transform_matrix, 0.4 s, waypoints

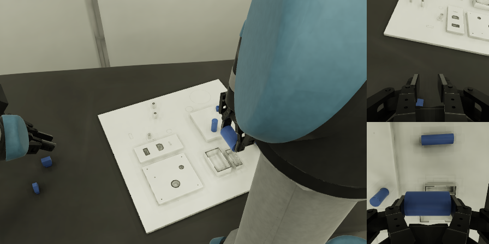R 391 -194 73, -1 9 -100, -97 -25 -1, 56. L 436 238 88, 15 -68 -72, -91 -37 16, 26. Camera -127 22 700, 68 -13 -72, -17 -98 1
right matrix: 0.249 -0.968 -0.012 0.391 -0.964 -0.249 0.089 -0.194 -0.089 -0.010 -0.996 0.073; gripper: 0.056
left matrix: 0.376 -0.914 0.153 0.436 -0.630 -0.373 -0.681 0.238 0.679 0.159 -0.716 0.088; gripper: 0.026

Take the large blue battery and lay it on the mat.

right matrix: 0.106 -0.994 -0.030 0.431 -0.876 -0.107 0.470 -0.074 -0.470 -0.024 -0.882 0.103; gripper: 0.043
left matrix: 0.934 -0.354 0.045 0.456 -0.228 -0.688 -0.689 0.133 0.275 0.634 -0.723 0.139; gripper: 0.051
